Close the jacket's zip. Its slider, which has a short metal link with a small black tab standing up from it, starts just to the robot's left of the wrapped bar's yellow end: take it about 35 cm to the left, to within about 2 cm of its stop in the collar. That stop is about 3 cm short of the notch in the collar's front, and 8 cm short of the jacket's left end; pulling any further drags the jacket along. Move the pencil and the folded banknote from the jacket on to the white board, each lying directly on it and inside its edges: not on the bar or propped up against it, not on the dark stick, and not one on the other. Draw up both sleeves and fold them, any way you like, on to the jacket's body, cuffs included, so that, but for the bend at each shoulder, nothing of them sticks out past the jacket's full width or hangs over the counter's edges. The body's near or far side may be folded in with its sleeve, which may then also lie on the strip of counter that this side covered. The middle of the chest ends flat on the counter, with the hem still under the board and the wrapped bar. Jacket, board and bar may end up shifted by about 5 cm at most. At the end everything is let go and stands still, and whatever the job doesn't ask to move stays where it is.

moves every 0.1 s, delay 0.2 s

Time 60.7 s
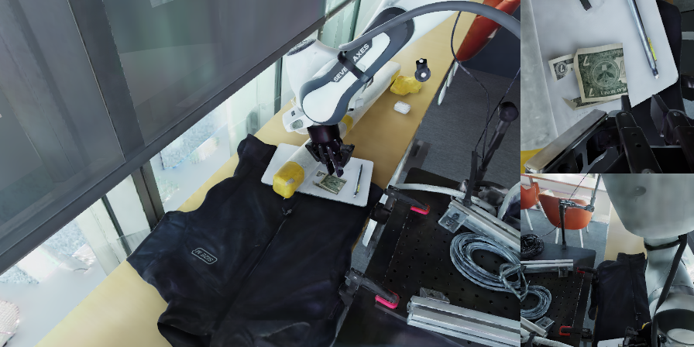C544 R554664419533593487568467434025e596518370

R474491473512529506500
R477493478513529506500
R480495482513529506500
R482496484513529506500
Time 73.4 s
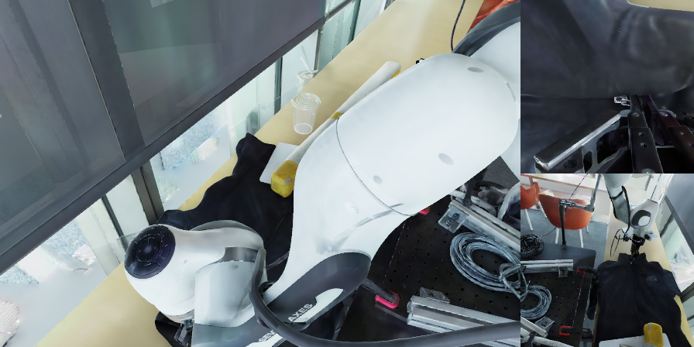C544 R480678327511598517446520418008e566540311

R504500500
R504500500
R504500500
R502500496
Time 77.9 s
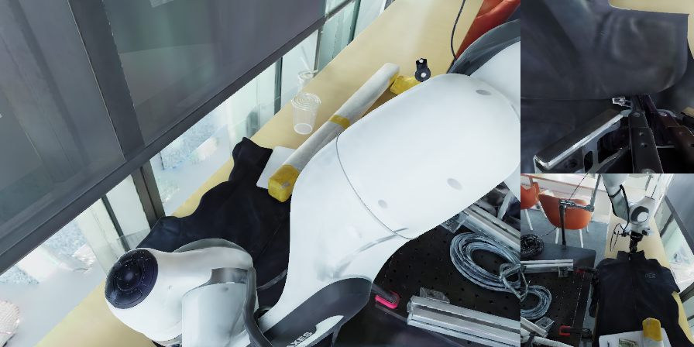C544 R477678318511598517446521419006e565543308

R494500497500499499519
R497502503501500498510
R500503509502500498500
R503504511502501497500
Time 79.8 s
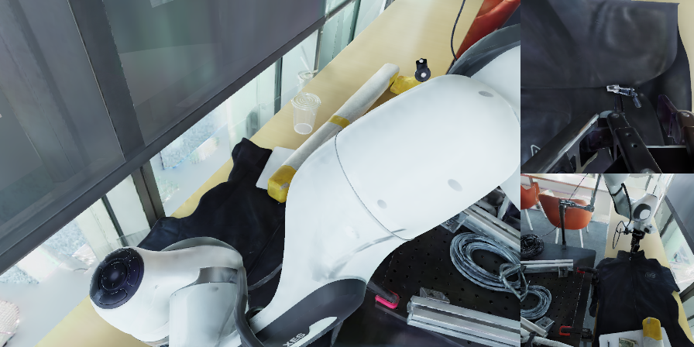C544 R472674318510598518446521418038e565543308

R491495547501497511509
R492502548501496512509
R491503546501496512509
R490501545501496512512
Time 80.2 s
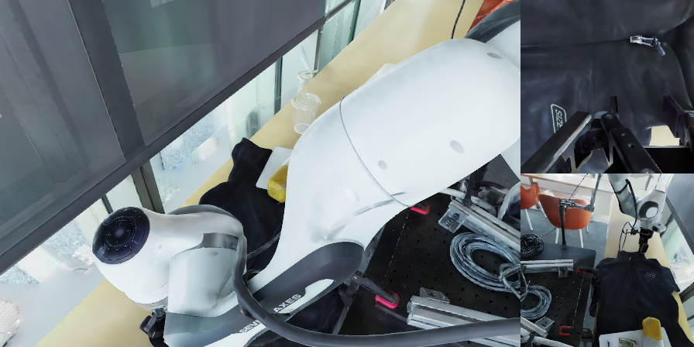C544 R466668330501598520445518418049e566539311

R489500544501496512508
R488500544501496513506
R488501544502495513509
R487502545502495513509
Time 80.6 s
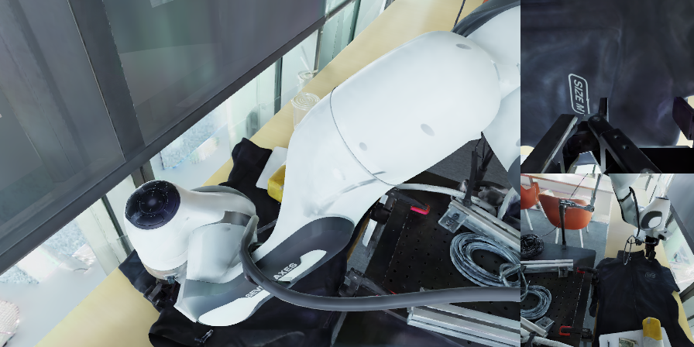C544 R462669345490597522445513417063e565539316

R486504545502495513507
R485505545502496513508
R485505546502496513508
R485505542502496512508
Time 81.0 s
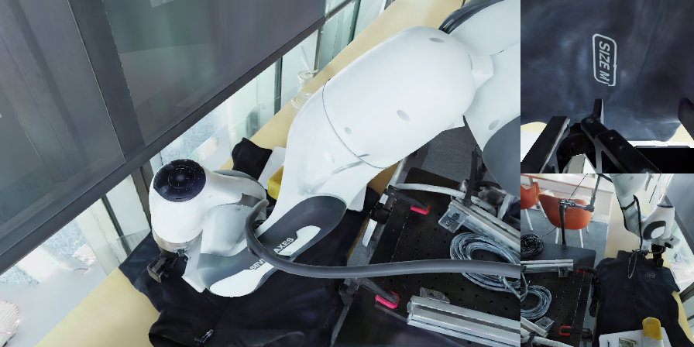C544 R458669359478595524447509416072e564541322

R487504530501496510500
R486503524500496509508
R485502519500496509508
R485501518500496508507
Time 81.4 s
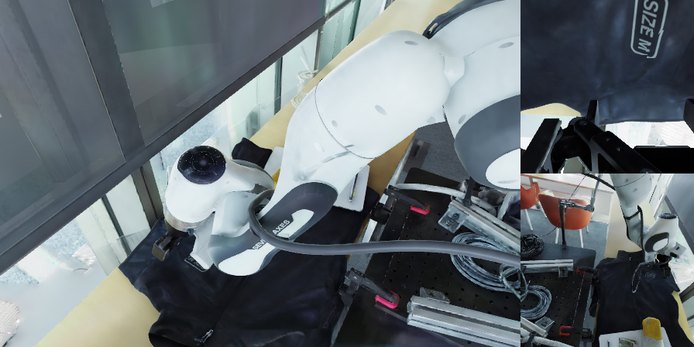C544 R455670372469591526447506415081e564544328

R486501517500497508500
R488502515500497507500
R489502512500497506500
R489502510500497506500
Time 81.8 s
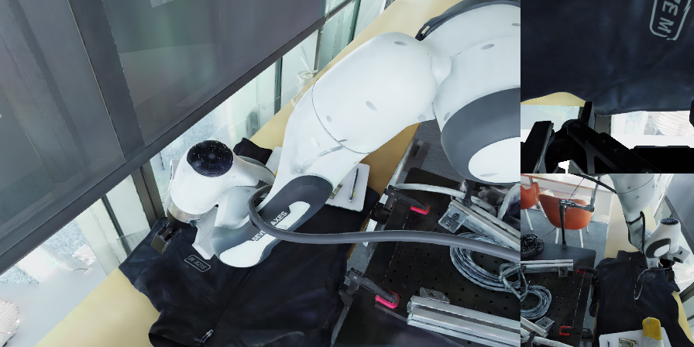C544 R453670377464590526448504414088e563546332

R489501509500497506500
R490501509500497506500
R490501509500498506500
R492501507500498505500
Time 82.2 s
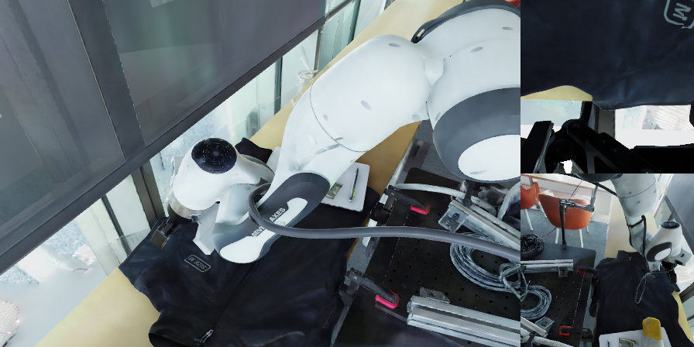C544 R452670380461588526449503414088e563548334

R493500504500498504500
R493500502500498503500
R493499501499498503500
R494500501499498503500
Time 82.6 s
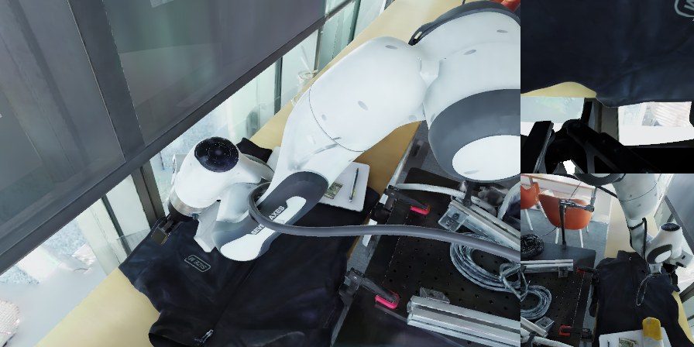C544 R451671382460588526449502414088e563549335

R495500501499498503500
R496500502500498503500
R497501501
hold
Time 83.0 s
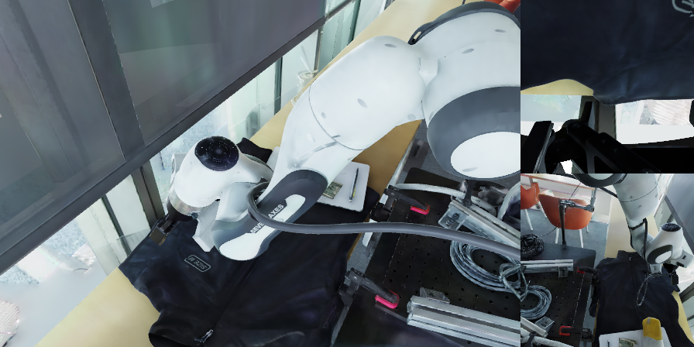C544 R450670382458587525450501413088e563549336

hold
hold
hold
hold
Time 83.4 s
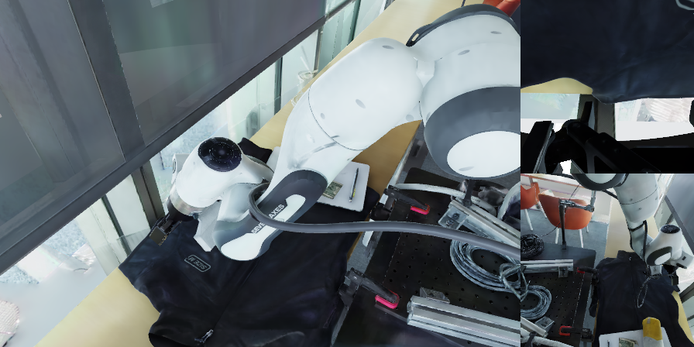C544 R449671382456587525451500413088e563550337

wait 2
R495511508
R490520515
R487526519
R486529519
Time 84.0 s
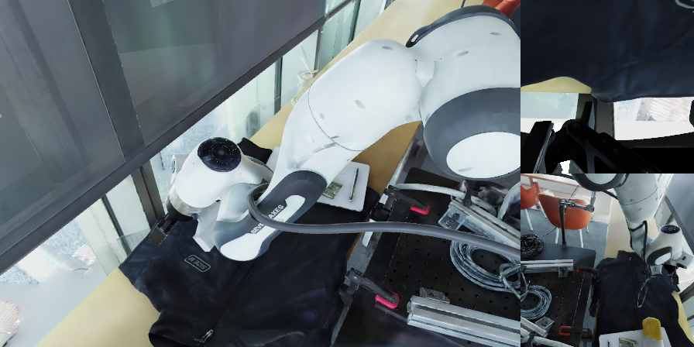C544 R449671383456586525451500413088e563552337

R486527515
R488520509
R489516505
R490513503
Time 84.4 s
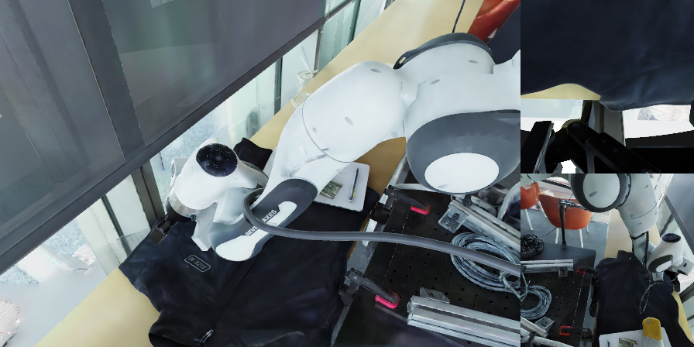C544 R446678388455586525451500413088e562561341

R491512502
R494510502
R495510502
R496510502
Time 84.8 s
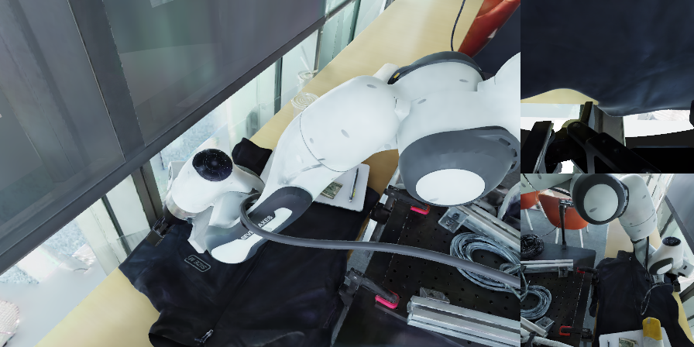C544 R443682389455586525451500413088e562567342

R496511502
R495511502
R496509501
R497507500
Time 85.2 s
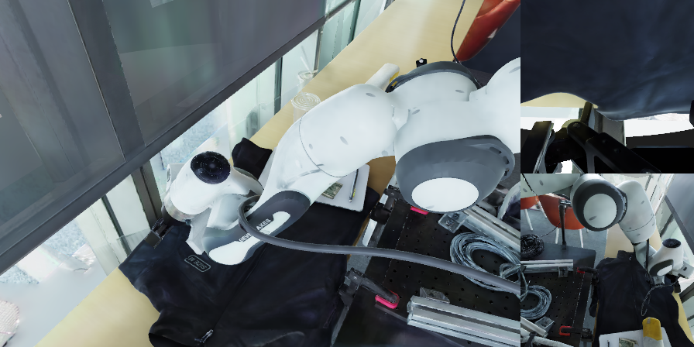C544 R442684390455586525451500413088e563571342

R499505500
R500503499498501498500
R501503499498501497500
R501502499499501497500
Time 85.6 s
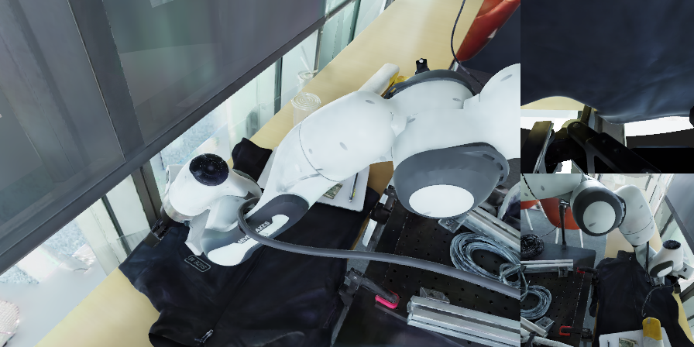C544 R441685390455585525451500413088e563573343

R500502499
R500502498
R501502498
R501502498
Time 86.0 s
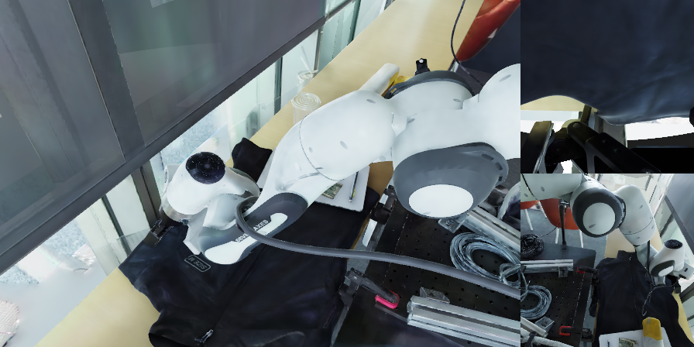C544 R441685390457587525451500413088e563574343

R500501499
hold
hold
hold
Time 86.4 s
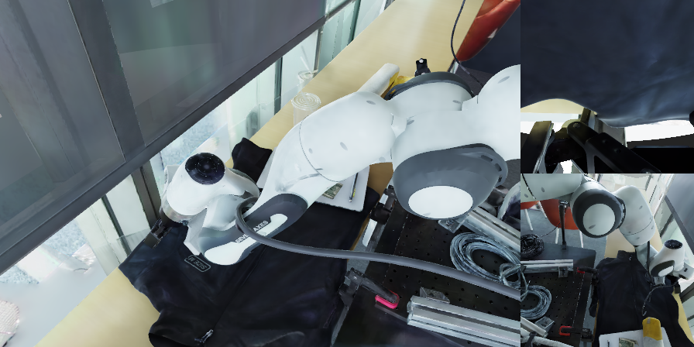C544 R441686390457587525451500413088e563574343

hold
hold
R501499501500500500460
R501499501500500500460
R501500501500500500460
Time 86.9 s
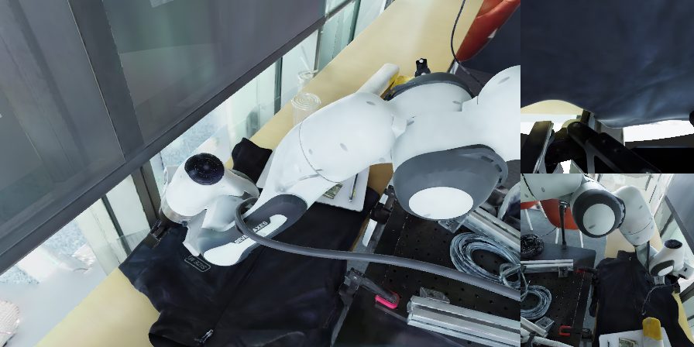C544 R441686390457587525450500413087e563574343

R502503497500499500460
R502503497500499500460
R502503497500499500460
R502503497
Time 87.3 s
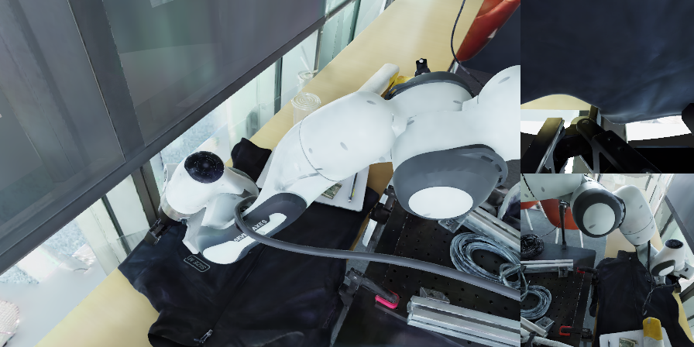C544 R441685391457587525450500413077e563574343

R502503497
R502503497
R502503497
R502503497
R502503497
R502503497
R502503497
R502503497
R502503497
R502503497
R502503497
R502503497
R502503497
R502503497
R502503497
R502503497
R502503497
R502503497
R502503497
R502503497
R502503497
R502503497
R502503497
R502503497
R502503497
R502503497
R502503497
R502503497
R502503497
R502503497
R502503497
R502503497
R502503497
R502503497
R502503497
R502503497
R502503497
R502503497
R502503497
R502503497
R502503497
R502503497
R502503497
R502503497
R502503497
R502503497
R502503497
R502503497
R502503497
R502503497
R502503497
R502503497
R502503497
R502503497
R502503497
R502503497
R502503497
R502503497
R502503497
R502503497
R502503497
R502503497
R502503497
R502503497
R502503497
R502503497
R502503497
R502503497
R502503497
R502503497
R502503497
R504484496
R506465495
R512448491
R519434487
R530429481
R539429475
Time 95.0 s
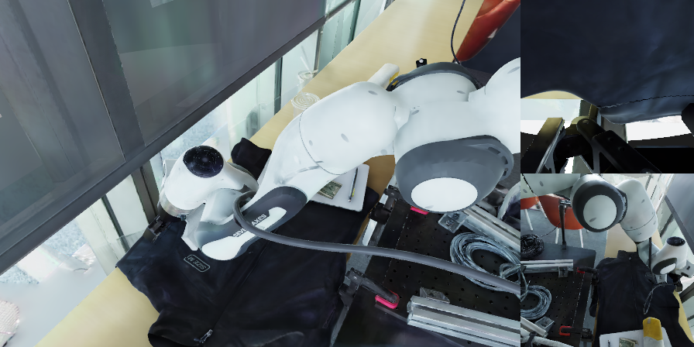C544 R441682391457587525450500413077e563571343

R549436469
R557442465
R548459470
R551469468500499501490
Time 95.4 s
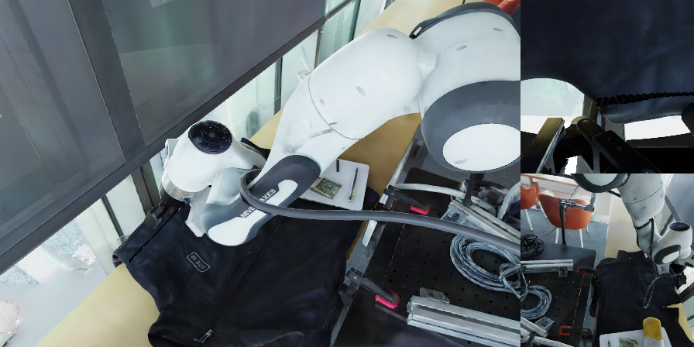C544 R447664387456586526450500413077e564548339

R552476468501499503490
R550481469501499503490
R554487466501499503490
R558492464501500502490
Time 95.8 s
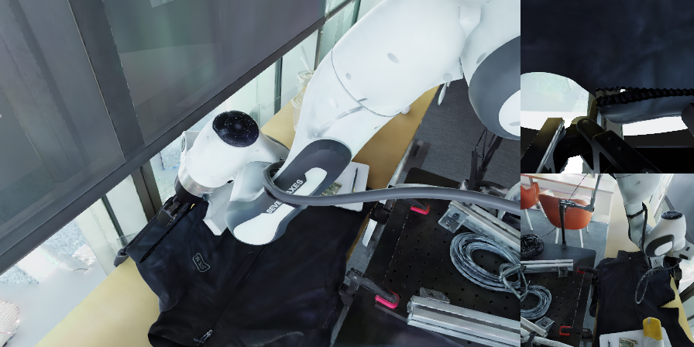C544 R456655382454585527450500413077e568534333

R556497465500500502490
R558505464500500502490
R560511463500500502490
R556515465
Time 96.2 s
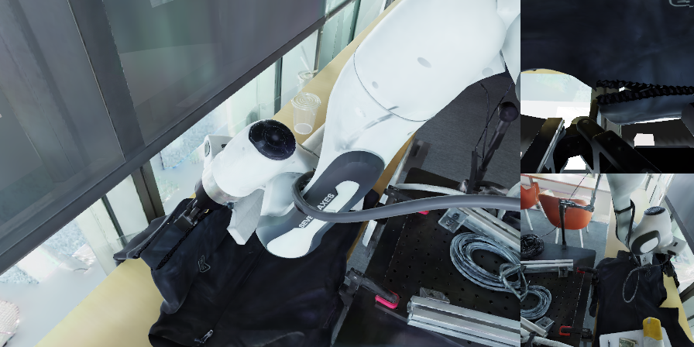C544 R466651376450581529451501413077e571527325

R556523465499500501490
R552528468499500501490
R546529471499500502490
R532522479
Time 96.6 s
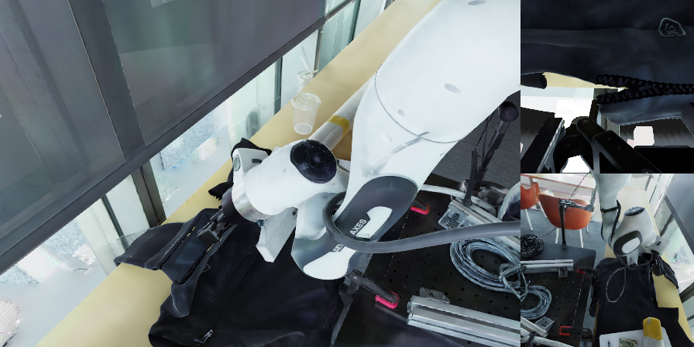C544 R479654369448579531451501413077e572524318

R523517485500500503490
R518515488
R518515488500500502490
R518516488
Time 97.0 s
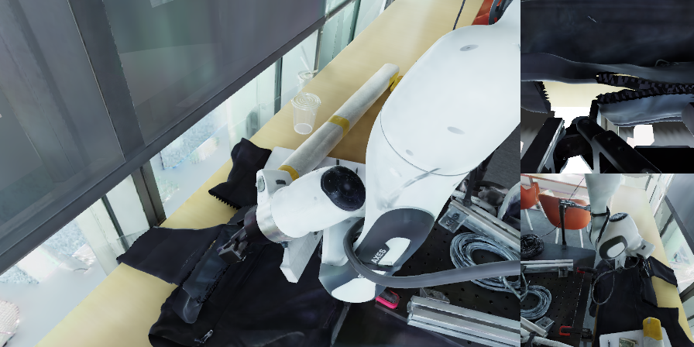C544 R487660364447579531451501413077e571527314

R517516488
R516515489500500501490
R515514490
R515513490
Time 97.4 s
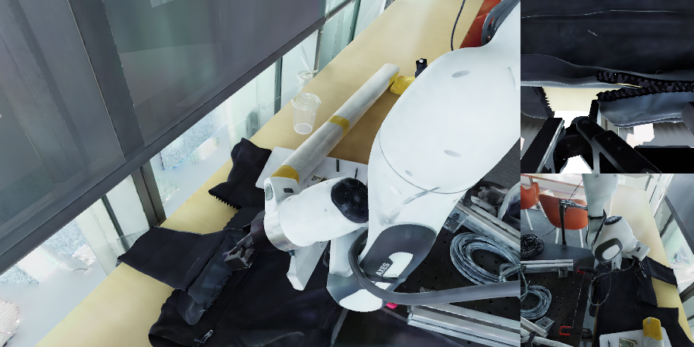C544 R490663363445577532451501413077e570530311

R514513490
R512510491499500501490e499512477
R510507492499500502514e499510478
R509506493499499501512
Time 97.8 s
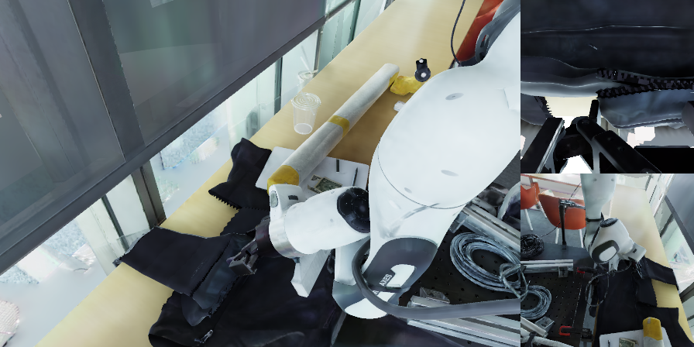C544 R492665362445577533450501413077e569532309

R509505493499499501512
R508504494498499502506
R505499496498500502500
R504497497
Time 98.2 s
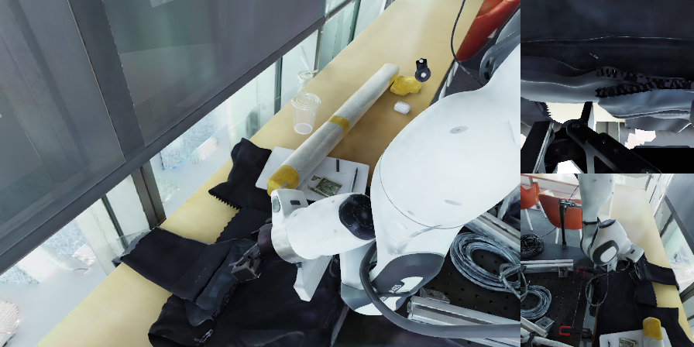C544 R493667361446577533450502413089e569535304

R503497498
R502498498
R500498499
R500498499
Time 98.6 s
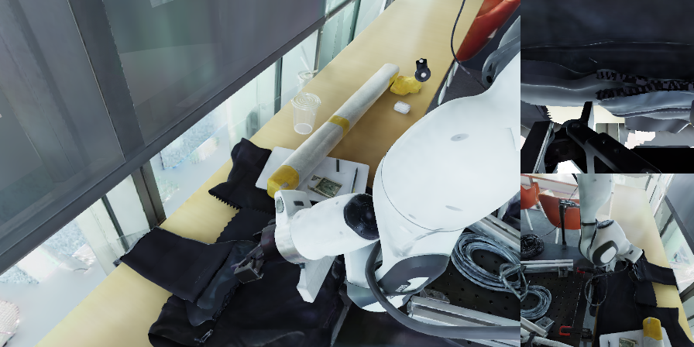C544 R494668360445577532450501413089e569535303

hold
hold
hold
hold
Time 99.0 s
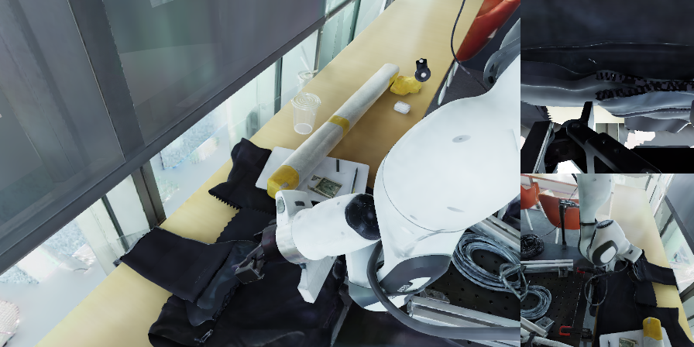C544 R494667360445577532450501413089e569535303

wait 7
R493480501
R487460502
R475463507
R467474511
R461489514500501497500
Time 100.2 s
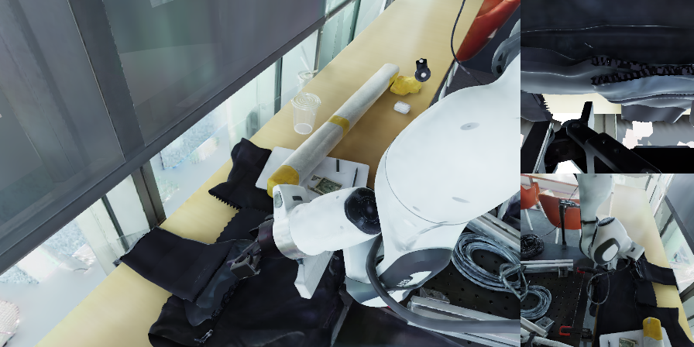C544 R491662360443576532451500413089e570533303

R467499513500500497500
R463506516500500497500
R460511517500500497500
R453514519500500497500
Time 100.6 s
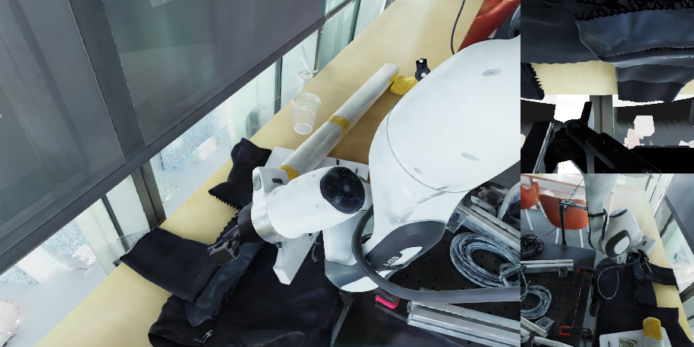C544 R482655363444576532450499413089e572528307

R461515516
R461520519498499494488
R461525521496499490488
R458526524494499488491
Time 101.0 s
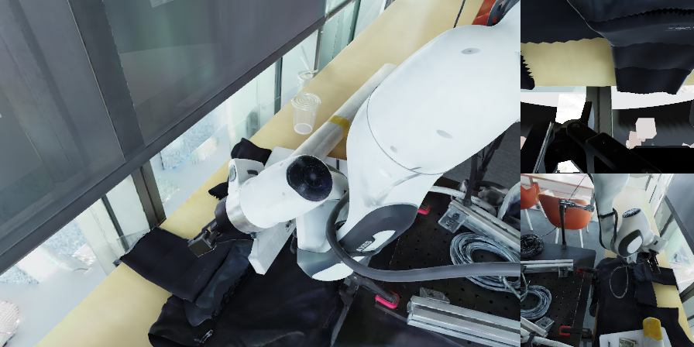C544 R472655367445577532449499414088e570530313

R462520524495499490500
R466519522495499492490
R471521517496498492489
R474524512496498492491
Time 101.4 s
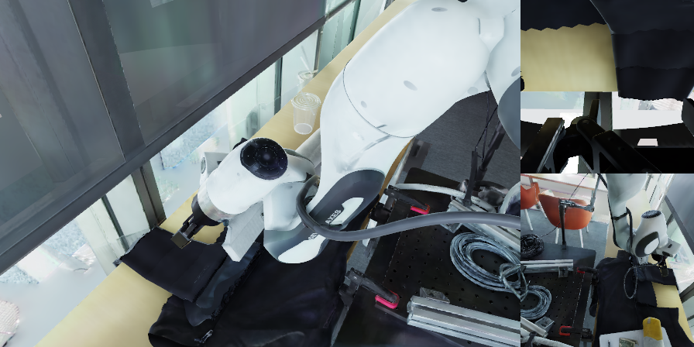C544 R463658373453584528449500414077e568532326

R477524509496498493500
R480523508497499494500
R483522507497499495500
R485521506497499495500
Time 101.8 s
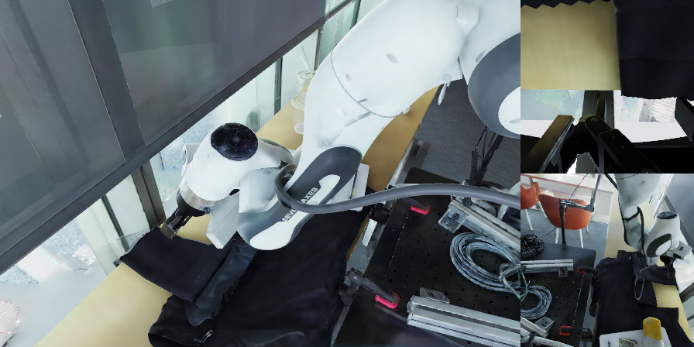C544 R457660377458588525449500414067e567535335

R486520505497499495500
R487519505497499496500
R488518505497499496500
R491518503497499496500
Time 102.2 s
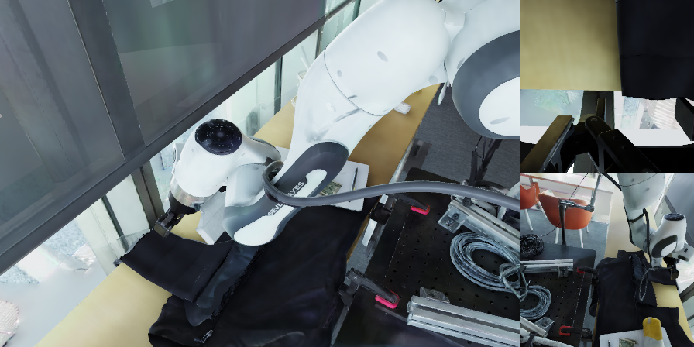C544 R454662379461589524449501414067e567539338

R493517502498499497500
R495516500498500498500
R497516498498500498500
R498515498498500498500
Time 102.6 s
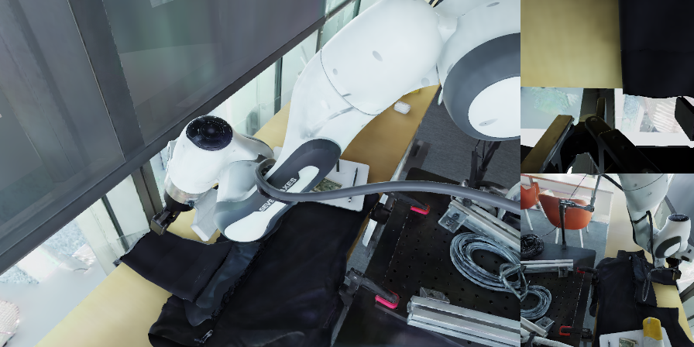C544 R452663380463590523450501414067e566541340

R498515498498500498500
R498512498
R498509499
R498505500
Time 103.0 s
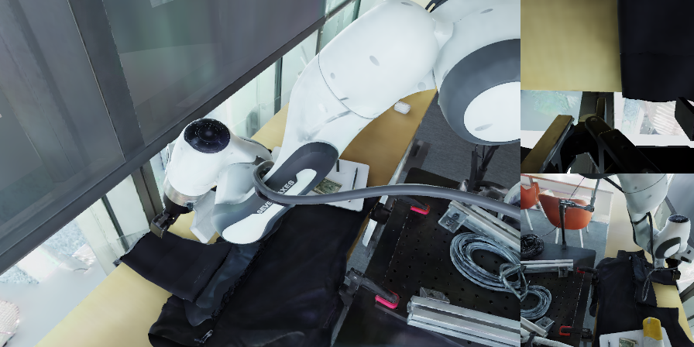C544 R451665380464591522450501413067e566543340

R499501501
hold
R501498500
R501498499
